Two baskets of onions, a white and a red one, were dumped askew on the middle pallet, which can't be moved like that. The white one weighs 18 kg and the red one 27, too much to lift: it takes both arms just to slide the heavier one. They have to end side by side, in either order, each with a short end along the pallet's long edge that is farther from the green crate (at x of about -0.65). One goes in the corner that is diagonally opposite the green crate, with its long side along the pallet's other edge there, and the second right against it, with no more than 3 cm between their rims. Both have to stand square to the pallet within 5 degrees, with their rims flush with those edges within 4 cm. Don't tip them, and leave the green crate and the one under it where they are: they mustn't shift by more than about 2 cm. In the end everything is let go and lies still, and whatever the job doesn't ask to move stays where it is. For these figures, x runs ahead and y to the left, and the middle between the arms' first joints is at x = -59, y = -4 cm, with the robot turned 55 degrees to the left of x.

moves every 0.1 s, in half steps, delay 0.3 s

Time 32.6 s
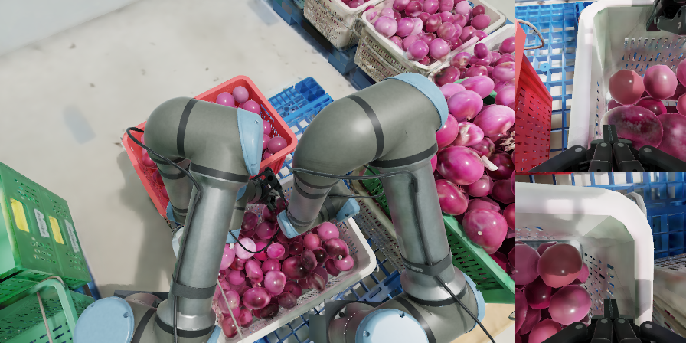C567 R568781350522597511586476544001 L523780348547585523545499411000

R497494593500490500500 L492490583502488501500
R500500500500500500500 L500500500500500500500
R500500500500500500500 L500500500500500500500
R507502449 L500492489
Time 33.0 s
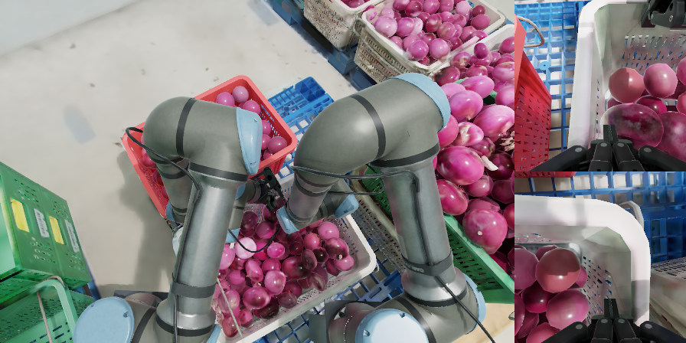C567 R567781354521597510585477547000 L523781349548585522546497411000

R511498466 L493494485
R498498495 L502498494
hold
hold
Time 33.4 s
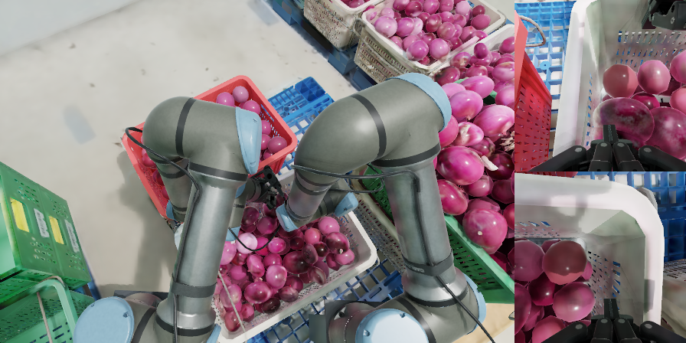C567 R567781353521597510586477546001 L523781349548585522546497411000

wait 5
R516500491503502499500 L540496536505500498500
R532500482504504500500 L579494573510500495500
R533500487 L569494567510500495500
R521500495 L525498531
R507500503 L494500504
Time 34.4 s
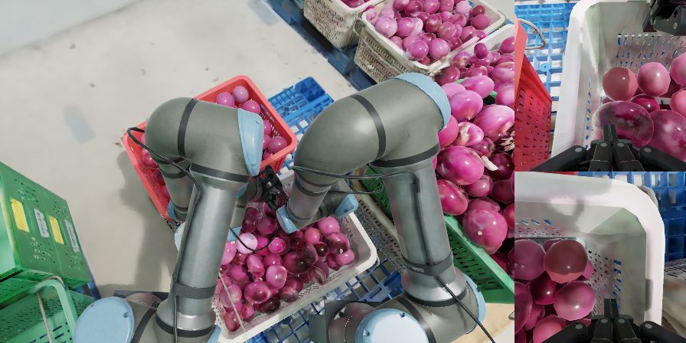C567 R568781352521597511586476546001 L527781352548584523546498411000

R506500500 L496498505
R500496528500496500500 L493494529500498500500
R499494553500494500500 L488490553500494500500
R494494573500490500500 L485490567500492500500
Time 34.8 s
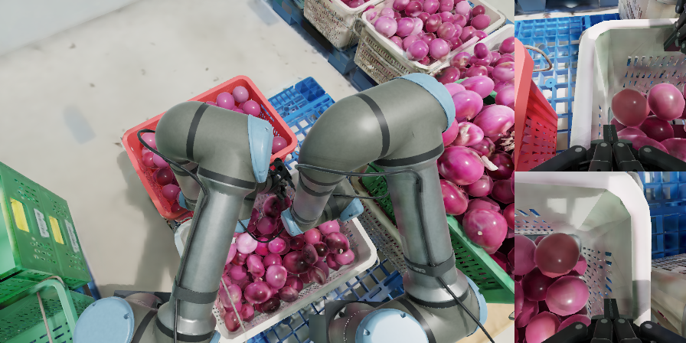C567 R571781351521597511586476545001 L533780358549583526546500411000

R500500500500500500500 L500500500500500500500
R500500500 L500500500500500500500
R507500494 L500494506
R501500496 L496494499
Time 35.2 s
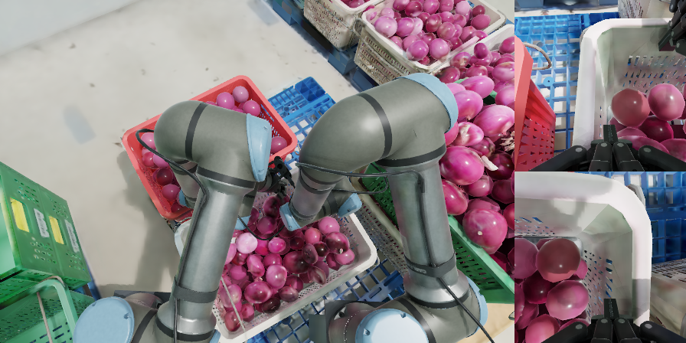C567 R570780354520597510585477547001 L533781358550584523546497411000

L502496494
hold
hold
hold
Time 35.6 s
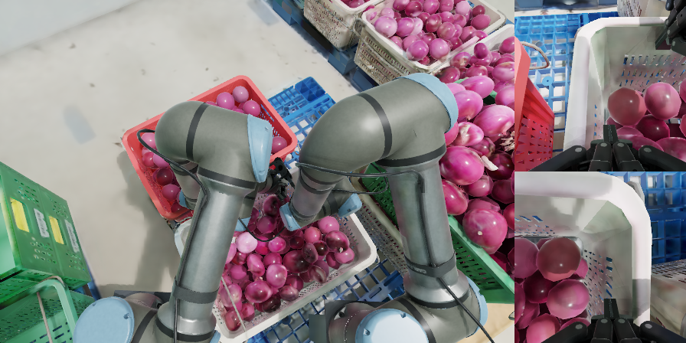C567 R570780354520597511585477547001 L533781358550583524547498412000

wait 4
R479500528497502503500 L488498493503500497500
R457498556496502505500 L474496484508500495500
R440498584494502511500 L467496481509500493500
R443498583496500511500 L468502482505500491500
R457500567496500511500 L478504491503500493500
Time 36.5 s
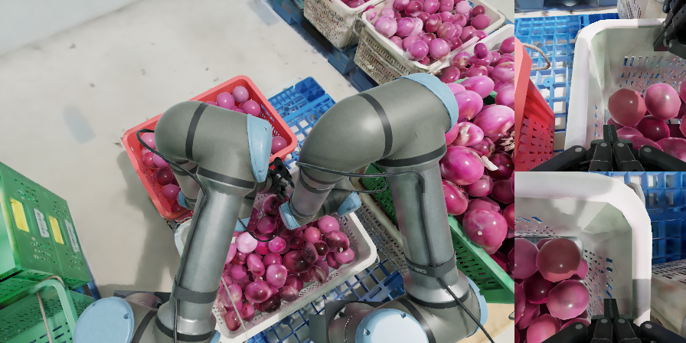C567 R568780356520598510586478547001 L532780357550583525547499412000

R475502544497500507500 L484504496
R493504523 L493504502
R497502518 L495504502
R503504514 L497504503
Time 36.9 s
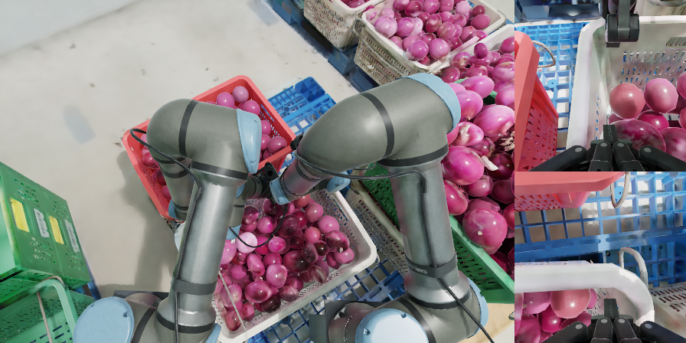C567 R559780371513599507587485547001 L527780355554579529547500412000

R502502516 L496502505
R503504510 L497502503
R502502505
R503500503
